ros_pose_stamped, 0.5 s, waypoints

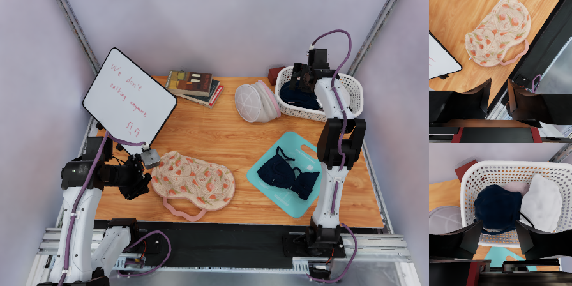R 588 -328 132, 69 -12 -71, -18 -98 0, 83. L 136 240 190, 32 -55 -77, -86 -51 1, 37. Camera -172 12 955, 51 2 -86, 2 -100 -1
right_pose: {position: {x: 0.5885, y: -0.3283, z: 0.1318}, orientation: {x: 0.921, y: -0.084, z: 0.379, w: 0.033}}
right_gripper: {position: 0.0829}
left_pose: {position: {x: 0.1363, y: 0.2396, z: 0.1901}, orientation: {x: 0.819, y: -0.464, z: 0.292, w: 0.170}}
left_gripper: {position: 0.0365}

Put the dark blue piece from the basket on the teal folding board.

right_pose: {position: {x: 0.5989, y: -0.3302, z: 0.0977}, orientation: {x: 0.918, y: -0.082, z: 0.385, w: 0.037}}
right_gripper: {position: 0.0839}
left_pose: {position: {x: 0.1360, y: 0.2395, z: 0.1901}, orientation: {x: 0.820, y: -0.463, z: 0.292, w: 0.170}}
left_gripper: {position: 0.0376}
